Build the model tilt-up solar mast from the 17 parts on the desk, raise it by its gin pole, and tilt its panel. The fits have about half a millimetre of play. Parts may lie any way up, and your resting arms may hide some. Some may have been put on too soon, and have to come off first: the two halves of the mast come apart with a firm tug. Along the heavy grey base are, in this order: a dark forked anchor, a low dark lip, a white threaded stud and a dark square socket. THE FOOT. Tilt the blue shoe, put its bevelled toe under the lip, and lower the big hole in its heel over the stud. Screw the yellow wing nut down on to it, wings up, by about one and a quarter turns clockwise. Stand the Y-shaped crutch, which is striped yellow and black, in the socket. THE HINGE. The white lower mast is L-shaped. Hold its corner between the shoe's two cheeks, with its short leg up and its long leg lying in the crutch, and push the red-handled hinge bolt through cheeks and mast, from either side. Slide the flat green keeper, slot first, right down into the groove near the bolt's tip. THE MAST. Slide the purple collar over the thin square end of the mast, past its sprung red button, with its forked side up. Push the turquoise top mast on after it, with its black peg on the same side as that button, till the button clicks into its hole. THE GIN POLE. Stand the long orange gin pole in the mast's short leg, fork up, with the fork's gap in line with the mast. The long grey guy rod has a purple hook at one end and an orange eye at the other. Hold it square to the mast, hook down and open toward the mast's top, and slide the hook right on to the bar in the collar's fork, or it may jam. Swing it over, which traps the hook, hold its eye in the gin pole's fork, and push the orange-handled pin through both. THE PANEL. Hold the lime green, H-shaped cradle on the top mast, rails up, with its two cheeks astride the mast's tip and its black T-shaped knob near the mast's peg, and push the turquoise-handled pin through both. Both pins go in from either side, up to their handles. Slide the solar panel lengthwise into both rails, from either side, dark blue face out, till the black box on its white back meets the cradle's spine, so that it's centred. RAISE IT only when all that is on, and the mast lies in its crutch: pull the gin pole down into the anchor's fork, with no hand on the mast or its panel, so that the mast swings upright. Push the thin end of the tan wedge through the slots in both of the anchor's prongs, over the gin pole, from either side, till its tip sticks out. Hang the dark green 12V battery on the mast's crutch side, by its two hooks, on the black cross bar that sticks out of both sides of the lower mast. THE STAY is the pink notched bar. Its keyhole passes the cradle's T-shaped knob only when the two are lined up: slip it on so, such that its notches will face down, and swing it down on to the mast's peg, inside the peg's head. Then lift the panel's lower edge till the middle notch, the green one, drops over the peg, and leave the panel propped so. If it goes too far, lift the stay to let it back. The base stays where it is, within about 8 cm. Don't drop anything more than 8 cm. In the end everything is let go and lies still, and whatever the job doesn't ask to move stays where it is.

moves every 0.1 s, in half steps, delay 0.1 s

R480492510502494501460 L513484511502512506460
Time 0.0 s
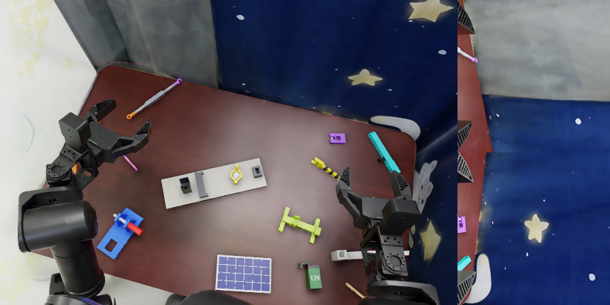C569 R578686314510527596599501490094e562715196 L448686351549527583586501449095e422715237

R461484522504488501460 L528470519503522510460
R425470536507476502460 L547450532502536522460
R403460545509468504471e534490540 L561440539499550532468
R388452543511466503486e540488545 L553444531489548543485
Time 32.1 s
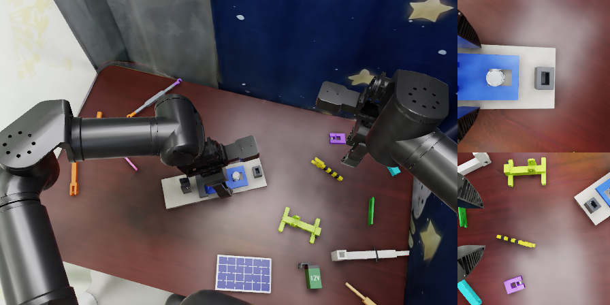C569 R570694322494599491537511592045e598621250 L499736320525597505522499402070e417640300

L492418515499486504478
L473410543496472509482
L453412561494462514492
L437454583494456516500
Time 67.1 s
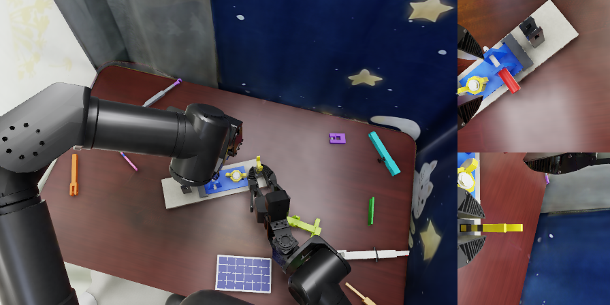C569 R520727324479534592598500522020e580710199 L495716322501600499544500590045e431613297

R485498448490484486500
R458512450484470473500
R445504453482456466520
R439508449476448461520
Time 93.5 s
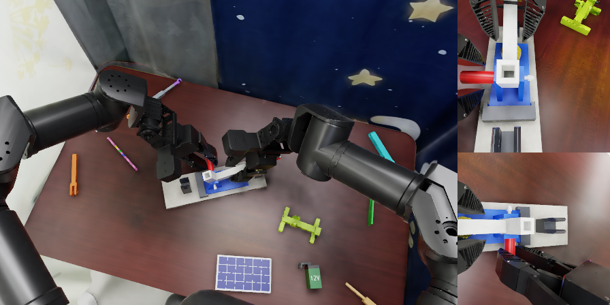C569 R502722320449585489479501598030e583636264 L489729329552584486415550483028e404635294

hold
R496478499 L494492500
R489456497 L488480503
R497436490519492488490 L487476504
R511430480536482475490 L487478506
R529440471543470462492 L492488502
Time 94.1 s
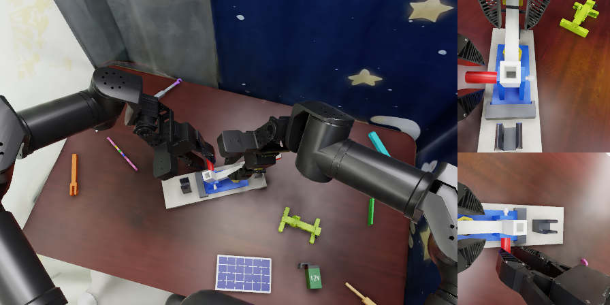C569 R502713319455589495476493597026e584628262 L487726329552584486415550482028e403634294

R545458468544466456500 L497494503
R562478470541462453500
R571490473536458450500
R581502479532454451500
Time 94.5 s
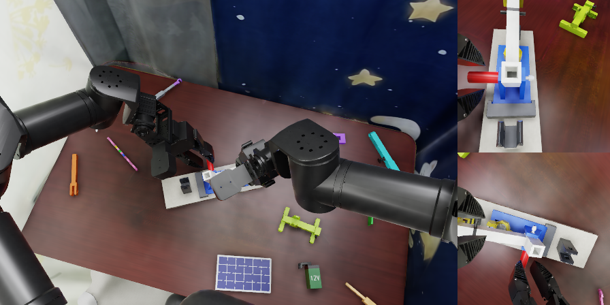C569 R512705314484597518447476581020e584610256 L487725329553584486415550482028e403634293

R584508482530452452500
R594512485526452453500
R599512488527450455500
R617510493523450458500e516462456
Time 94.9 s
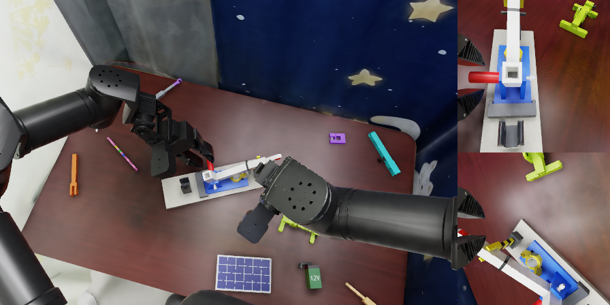C569 R530706312506592539415485550020e583598249 L487724329552584486415550483028e403633293

R629508494519448459500e523466450
R641508497509460474500
R646512493497472484500
R640518495482490495500
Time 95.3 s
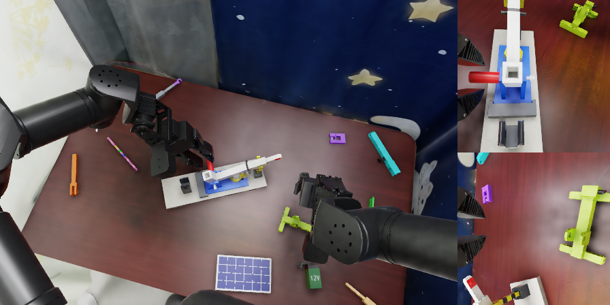C569 R555708311509584553401502515020e587591239 L487724329552584486415550483028e403633293

R630526487468502503500
R614530492462506507500e523528508
R603536489457510508500e519546536
R584542488455512509500
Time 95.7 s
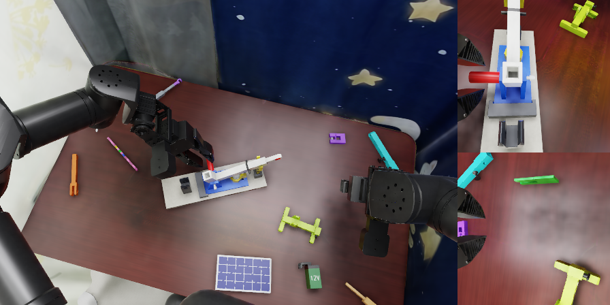C569 R579714307506595529401502513020e592594237 L487724329552584486415550483028e403633293

R572540492456510506500
R562540490462508505500e493580569
R555538490466510504500e501592560
R538530493474508505500
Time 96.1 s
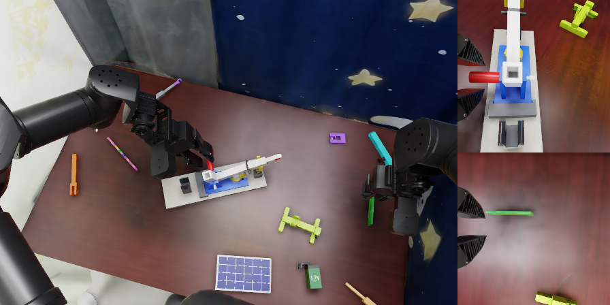C569 R593722303501600498402502518020e590607250 L487724329552584486415550483028e403633293

R529522500482504503500
R515512502492502500500
R506506505
hold
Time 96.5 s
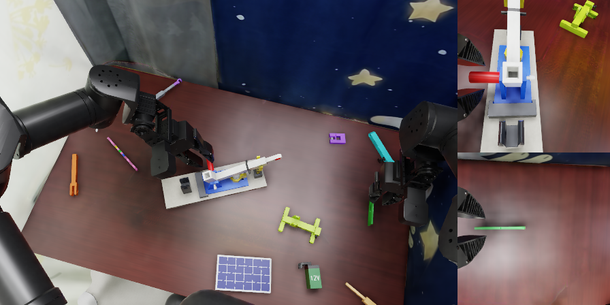C569 R598726302499599486402502521020e589619257 L487724329552584486415550483028e403633293

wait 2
R498520499
R496540495
R494554487
R499556488e518540499
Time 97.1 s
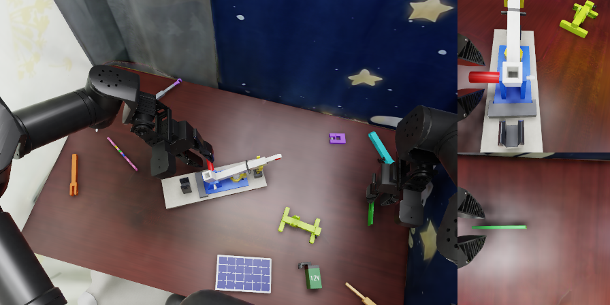C569 R598731302499599487402502521020e589620257 L487724329552584486415550483028e403633293

R499544490e518536497
R494530495
R496512501501500502479
R501504498498500501479
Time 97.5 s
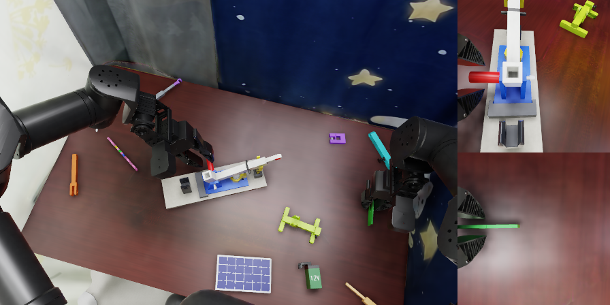C569 R597738301499599487402502521017e591626257 L487724329552584486415550483028e403633293

R502500499500500500487
hold
hold
hold
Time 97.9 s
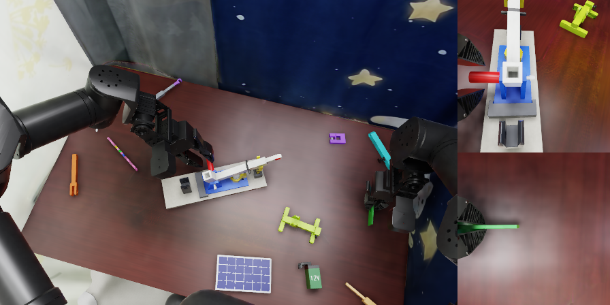C569 R597739300499599487402502521003e591626257 L487724329552584486415550483028e403633293

hold
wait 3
R487484499499504502497 L497504524513502502515
R474466497497508505497 L493506548524504505515
R433452499496522516497 L495492585542506507511
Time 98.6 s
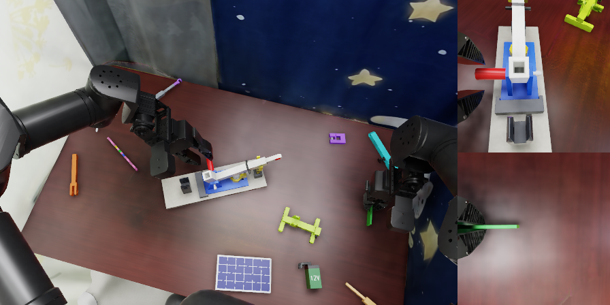C569 R595737300497599486403500523003e591625257 L485726332550586491414549487035e403633293

R395448497495534524497 L497482613557510509500
R382446503493536533497 L508456622564516504500
R378446508492538538497e511488487 L515440618564520504500e498496499
R378446517489540543497e516506491 L526420611563522503500e498496499
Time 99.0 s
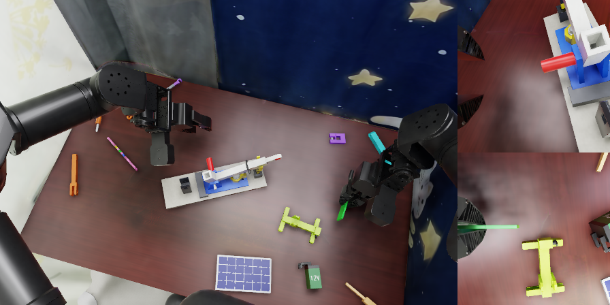C569 R573726301473595486414482547003e592620255 L484721356545586523411543515042e403630293

R374444524487540549497 L535410600560526499500
R378446531482538553497 L544400581558530500500
R384446531478536554497 L554386570558532500500
R395448539474534553497 L563380551556538500500
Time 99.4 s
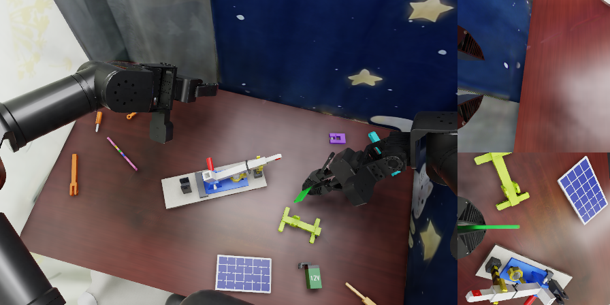C569 R546712308435576490443461573003e594623255 L490702377552570549417527548042e403627292

R398444542470532554497e507554508 L567378537556540500500
R401440545465532552497e502550508 L572378512555544503500e501490498
R402432549459530552497 L577380492554548505500e501490498
R409432547454528542497 L579386471550550506500
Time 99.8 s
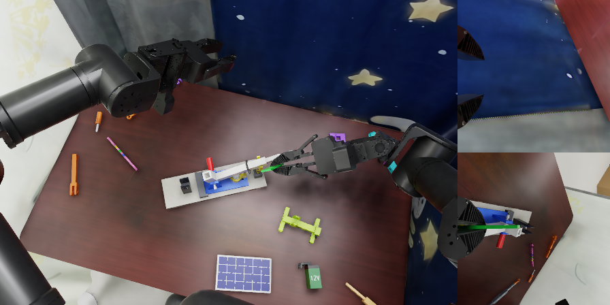C569 R525699318410543497480466592003e594632257 L503677384567549556437498577042e404623292

R415438543452526535497 L577398455548552509500
R437450528464518521497 L575408437547554511500
R456468515478512509497 L568422426546554516500
R479482508488508503497 L559444410543556521500
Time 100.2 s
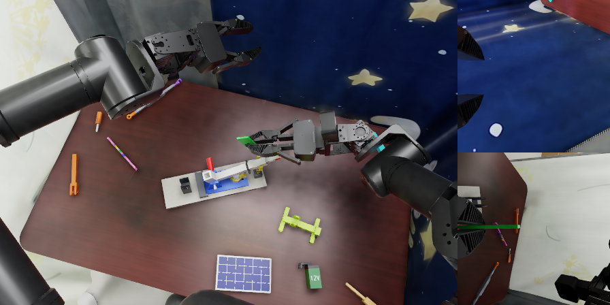C569 R511688326403523504502493600003e592632258 L518657374583537542471464589042e405619291

R492494500 L551458402540556524500
L536478400539554526500
L527490399539554528500e498488494
L508510400537552533500e496492495
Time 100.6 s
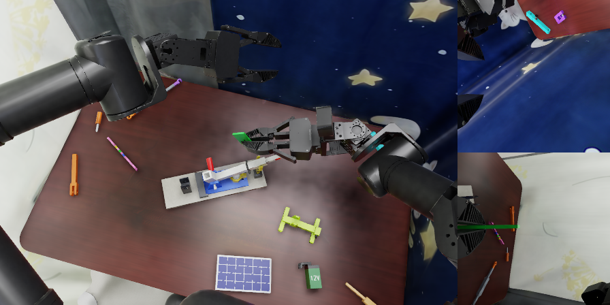C569 R509687327403522505504496600003e592630258 L527650354588544519516436576042e405614289

L498516401535552534500
L479528412532550539500
L467538420533550541500
L450544433534548544500
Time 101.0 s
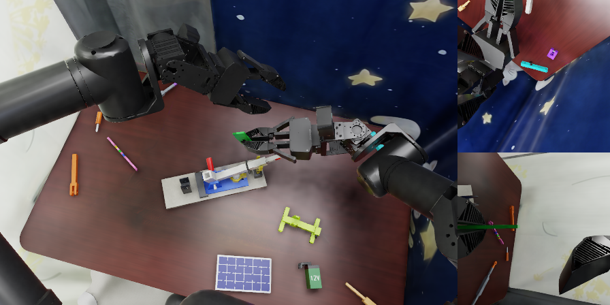C569 R509686327403522505504496600003e592630258 L524655335576565502557431544042e405611287

L438548443532546547500
L430542460530540546500
L428540473527534544500
L444528485520524532500
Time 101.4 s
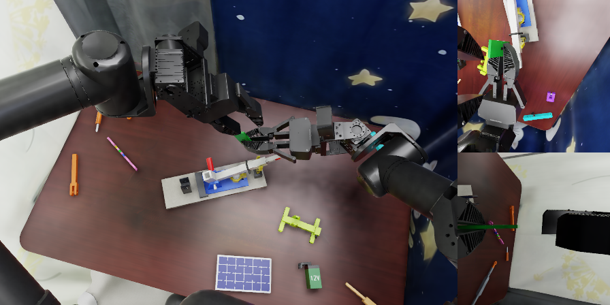C569 R509686327403522505504496600003e591630258 L510664326550586499586450507042e405607285

L460516491512516521500e495500497
L478510496507508510500e496506501
L498502494
L501504496
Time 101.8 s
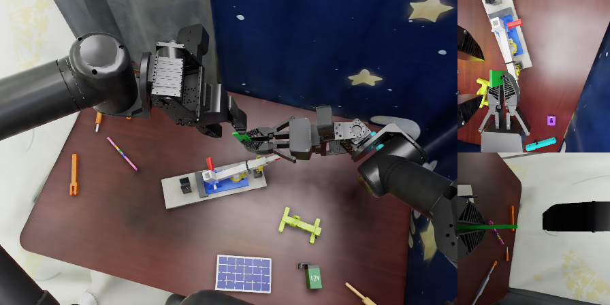C569 R509686327403522505504496600003e591630258 L502667325539592503592462495042e404606284

L501502496
L501502496
L501502498
hold
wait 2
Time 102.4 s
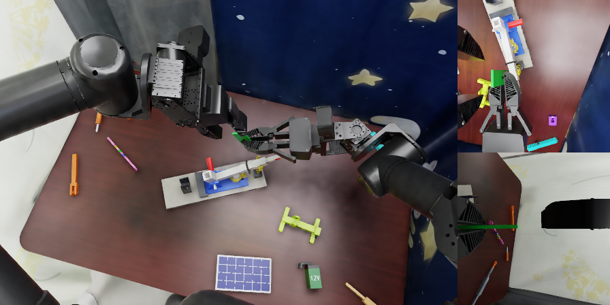C569 R509686327403522505504496600003e591630258 L503667324539592503592461494042e405606285

hold
L509518502499500504500
L518536503500500506500
L521548502
L520552503499500504500
L512542499
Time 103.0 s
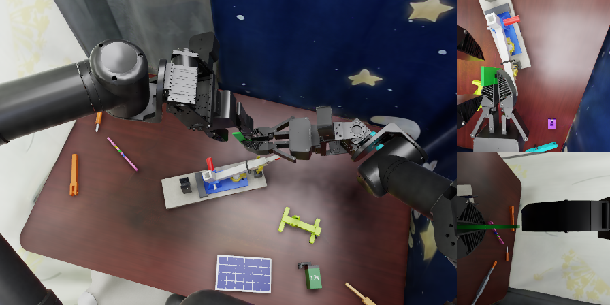C569 R509686327403522505504496600003e591630258 L506674325536593503593464494042e408607287

L508528500
L504514501500498500460
L502506499498500501460
L499502498500500500467
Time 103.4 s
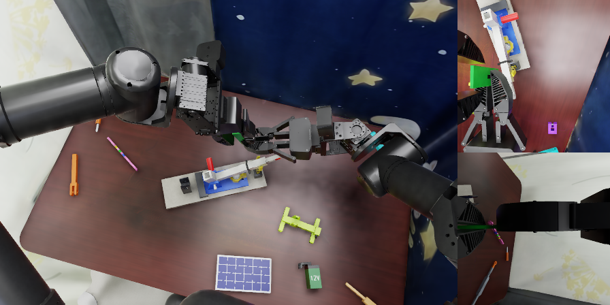C569 R509687327403522505504496600003e591630258 L508679325535594503594465494030e411608289

L499502498500500500476
L499500498500500500476
L499500498500500500476
hold
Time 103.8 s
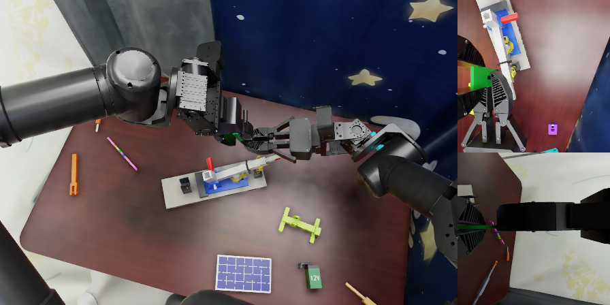C569 R509687327403522505504497600003e591631258 L508679325535594503594465494025e411608289

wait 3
R500498500500500500514
R500498500500500500514
R501498502500500500511
R500500500500500500505
hold
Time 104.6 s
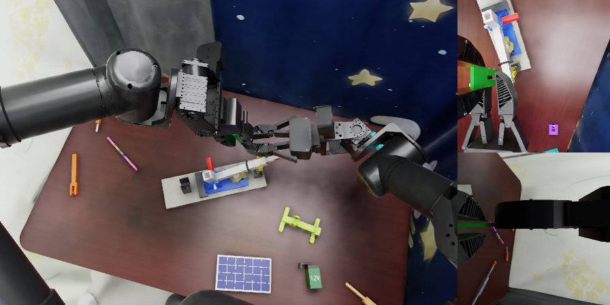C569 R509686327403522505504496600015e591630258 L508679324535594502594465494025e411608288

hold
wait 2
R516498499
R533494499
R540492501
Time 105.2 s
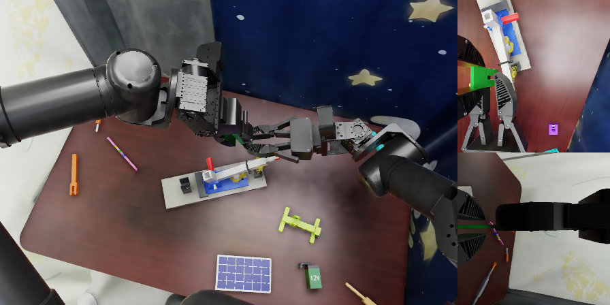C569 R510686326403522504504497600016e592630258 L508679325535594503594465494025e411608288

R536492502
R521494502
R509498504
hold
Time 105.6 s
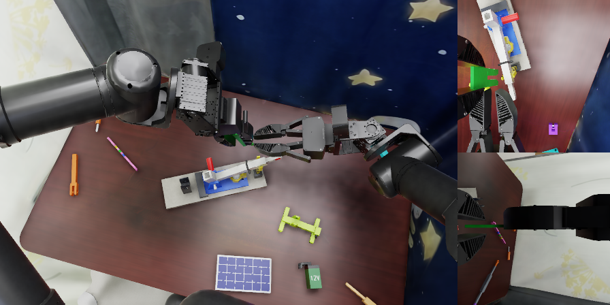C569 R516685326403522505504496600016e594630256 L508679325535594503594465494025e411608288

hold
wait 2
R507502523498510499540 L499522490497496505490
R513506544493520498540 L500544477493490512490
R524514576488534495534 L482580453491484526490
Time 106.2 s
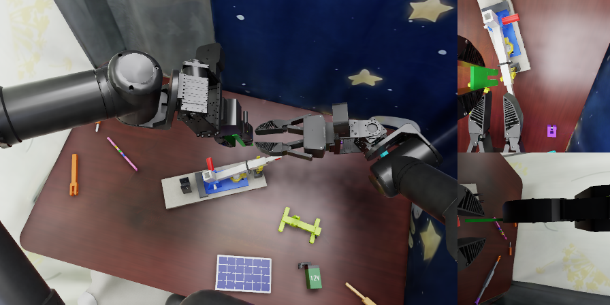C569 R517685330403523510509498600034e594630256 L508682324533594503594467497025e411608289

R533522601484546494517 L464606442491480534490
R550532606479554492507 L443608441492478536490
R563540603476556490500 L429598448494478537490
R576546590475556486500 L439568461498484530490
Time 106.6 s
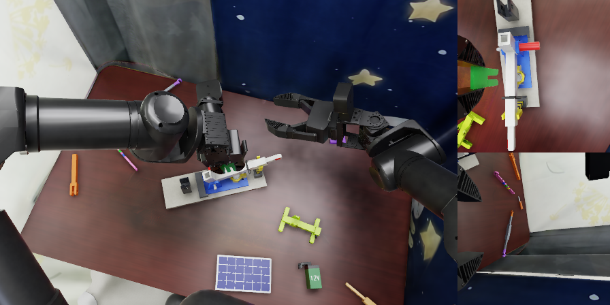C569 R526691351414531540545510589060e593628257 L499701314511599501598489515025e416606290

R583554580473556485500 L457542473499492519490
R592560559472556483500 L478518490500496508490
R600566542470556482500 L491506496
R602570514465552479500
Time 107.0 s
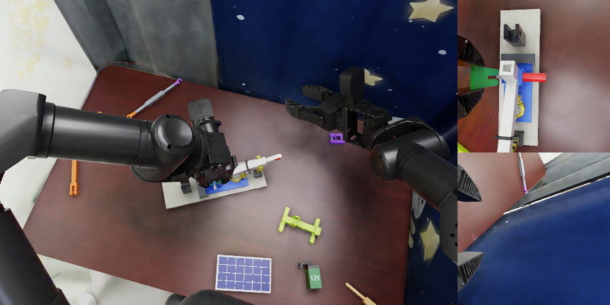C569 R546704367442550564580519558060e590624258 L492709310500600501598500521025e419606291

R603572495462550478500
R599566469459548474500e492486500
R595564446457544473500e492490502
R574546431460536478500
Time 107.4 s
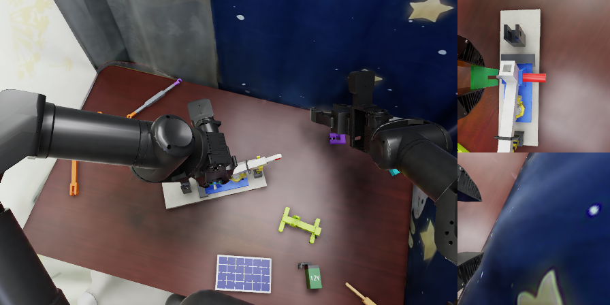C569 R568720363478577560597514518060e587621259 L492709310500600501598500521025e419606291

R561536424460526478500
R541520440470516482500
R524508462482510487500
R511502482492504494500e507502496
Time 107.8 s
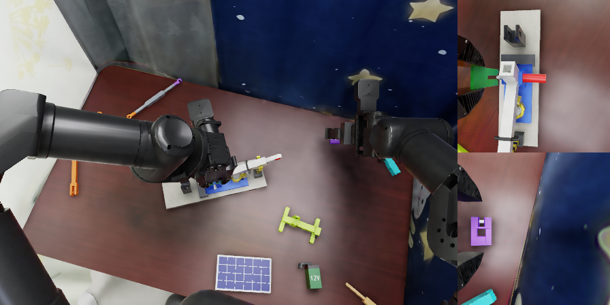C569 R579727349499592540600502498060e585619259 L492709310500600501598500521025e419606291

R503500497e511506495
hold
hold
hold
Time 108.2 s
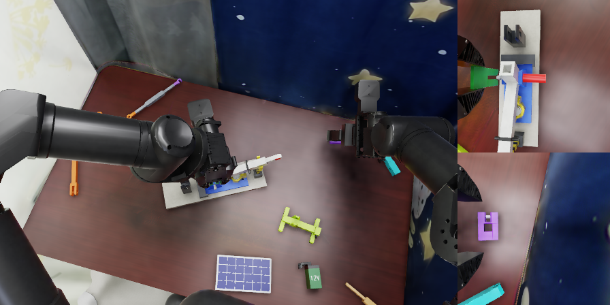C569 R581727348501592538600500496060e585619259 L492709310500600501598500521025e419606291

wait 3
L500512500
L502524499
L501522498
L499512496
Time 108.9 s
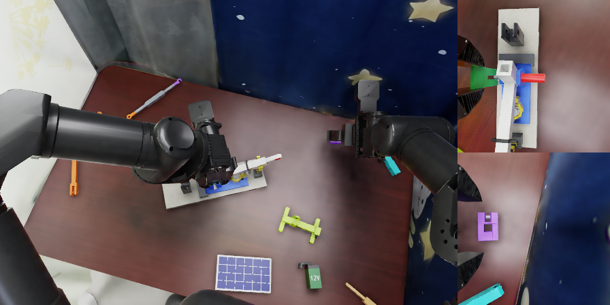C569 R580727348501592538600500497060e585619259 L492711310499600501598500521025e420606291

L502508499
L502508499
L501508502
L501508502
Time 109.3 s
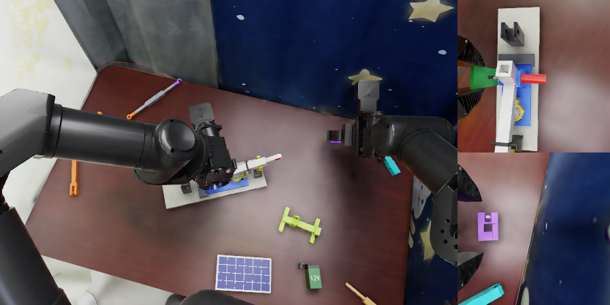C569 R580727348501592538600500497060e585619259 L492712310499600501598501521025e420607292

L501508502
L501508502
L502510501
L502512501
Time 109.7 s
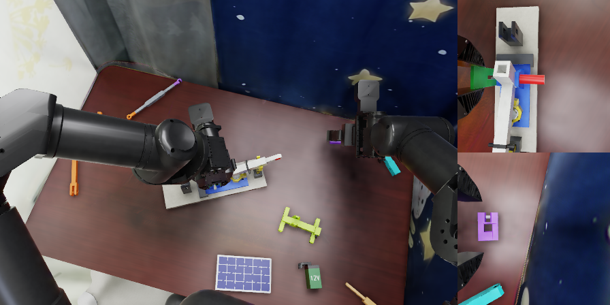C569 R580727348501592538600500497060e585619259 L492714310499600501598501521025e420608292

L502512501
L501512502
L500512500
L500514500
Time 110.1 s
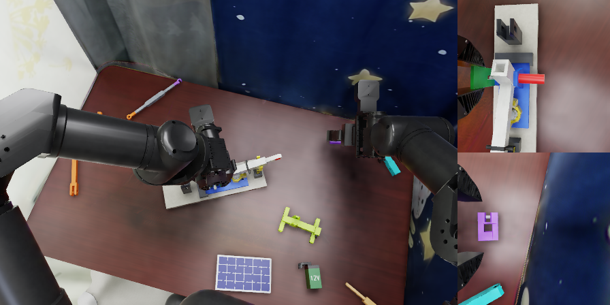C569 R580727348501592538600500497060e585619259 L492715311499600501598500521025e421608293

L500510500
L500506500e508494500
Le506494498
hold
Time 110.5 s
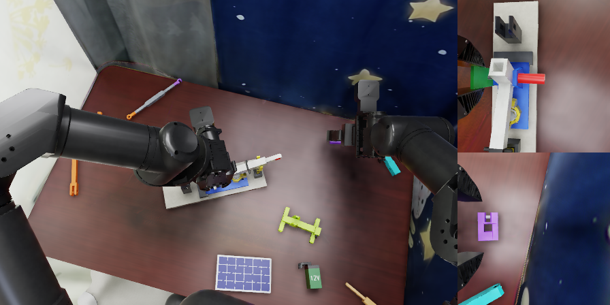C569 R580727348501592538600500497060e585619259 L492717310500600501598500521025e422608293

hold
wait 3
L500512500
L500526500
L500534500498500499490
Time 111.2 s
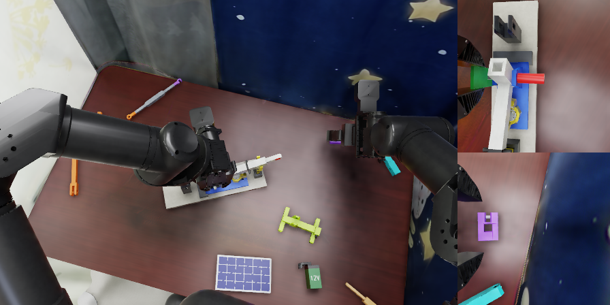C569 R580727348501592538600500497060e585619259 L492718311500600501598500521025e422609293

L499534498
L499522498
L499508498
hold
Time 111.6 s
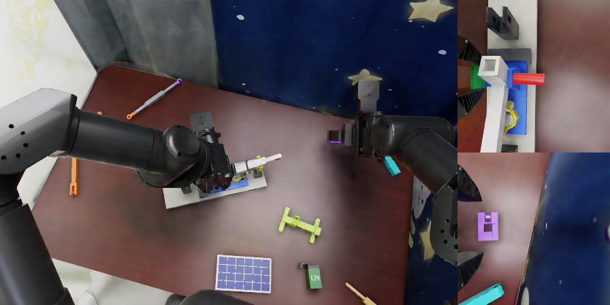C569 R580727348501592538600500497060e585620259 L492723311501600500598500521025e423611295

hold
R500518506 L500502500500500500514
R499538513 L500502500500500500514
R499552517 L502494491500500500512
R501552518 L506484484500500500506
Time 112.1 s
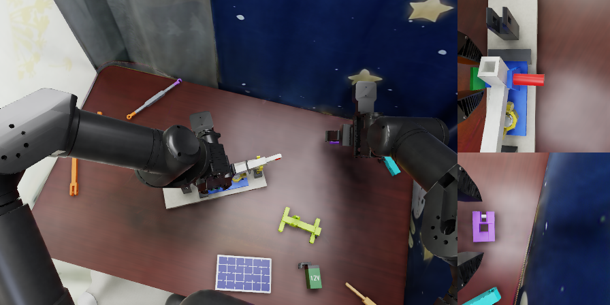C569 R580732349501592538600500497060e584623261 L492723310500600500598500521034e423611295

R502538514e499546511 L507480481
R501526510e505536503 L506480486
R498512507501500502460 L504488493e504484493
R499504502501500502460 L504492499e505488494
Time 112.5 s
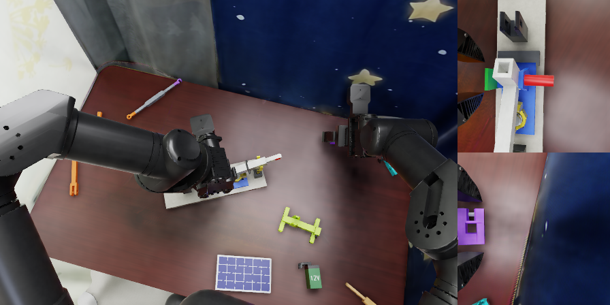C569 R581739352501592538600500497056e583631263 L492721307500600499598500521038e423609294

R501498502501500502460 L502496499
R500498500500500500460
R500500500500500500460
R500500500500500500460
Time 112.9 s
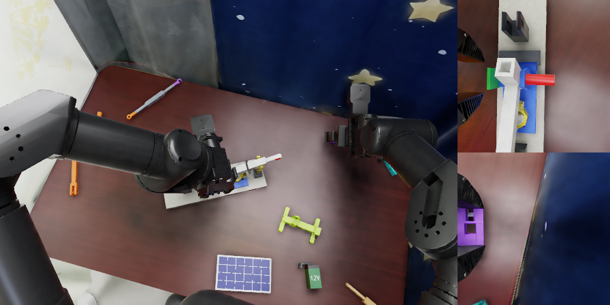C569 R581739352501592538600500497044e583631263 L492720307500600499598500521038e424608293

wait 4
R495476497500500506490
R490450495498498515490
R466412485497492538490
R447390474494488560490
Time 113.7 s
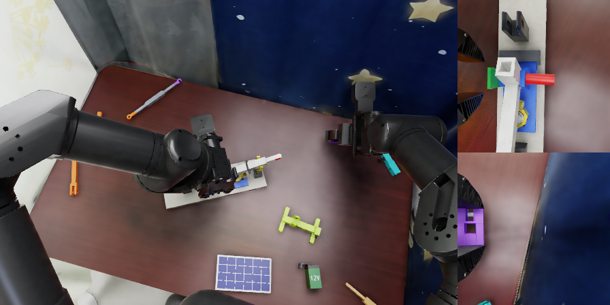C569 R578733350490593536599511499044e585628262 L493720307500600500598500521038e424608293

R433390463493488569490
R420404454491488569490
R408428448490486572490
R403446447491486571490
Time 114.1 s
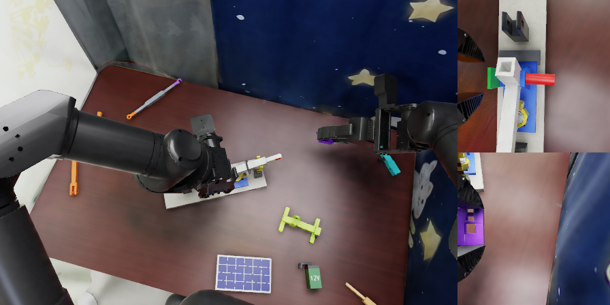C569 R561712341442577527581559506043e592625257 L493720307500600500598500521038e424608293

R406480448490486567490
R407498452489486563490
R432514468491490546490
R455516482494494529490
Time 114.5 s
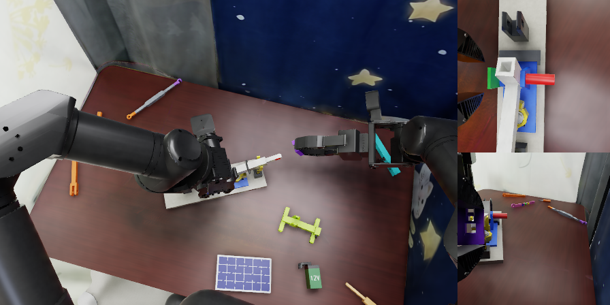C569 R542706331410542515543590508043e593634257 L493720307500600500598500521038e424608293

R479508493498498513490
R494504500
hold
hold
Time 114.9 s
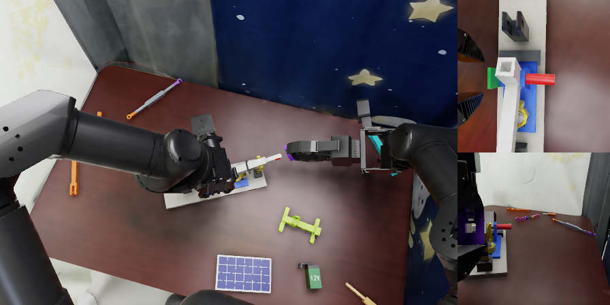C569 R538708329407533513534594506043e592639259 L493720307500600500598500521038e424608293

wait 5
R491504496502504499490
R482508495504506501490
R485502492
R491500496
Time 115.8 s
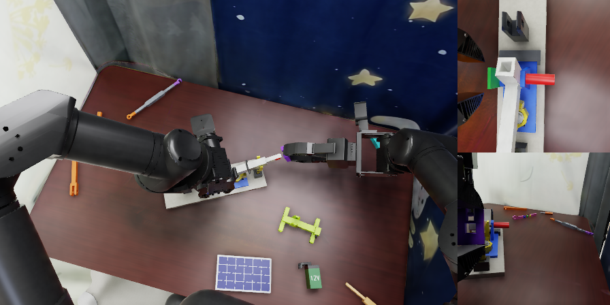C569 R536709329407533516535594507043e594639257 L493720307500600500598500521038e424608293

R496500499
R496500499
R495500497
R496500499
